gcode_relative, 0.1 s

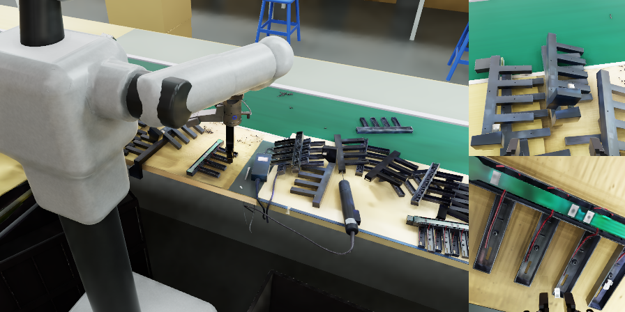R 468 -147 26, 0 0 -100, 95 32 0, 14. L 465 237 194, 81 -11 -58, -14 -99 -1, 70. Camera -500 -600 836, 73 33 -60, 41 -91 0

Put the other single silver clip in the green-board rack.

T1 G91 G1 X-0.1 Y-0.3 Z-0.9 A0.0 B0.0 C0.0 S15.0
